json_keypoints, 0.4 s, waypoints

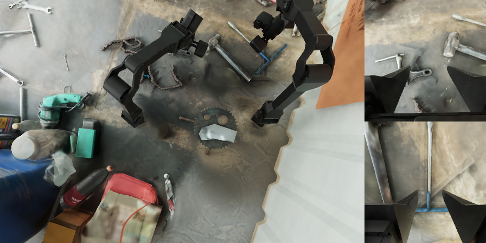R 362 -299 74, 5 6 -100, 70 -71 -1, 49. L 347 42 98, 42 -21 -88, -45 -89 0, 79. Camera -50 55 861, 4 3 -100, 0 -100 -3
{"right": {"points": [356.1, -306.4, 193.9, 337.9, -274.9, 74.5, 386.0, -324.1, 74.0]}, "left": {"points": [297.0, 67.2, 204.5, 324.4, -2.3, 98.3, 369.4, 86.1, 98.3]}}

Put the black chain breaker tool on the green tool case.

{"right": {"points": [356.1, -306.4, 193.8, 337.5, -274.6, 74.4, 386.3, -324.3, 73.9]}, "left": {"points": [346.0, 140.4, 165.5, 383.8, 78.0, 57.8, 409.9, 174.8, 57.6]}}
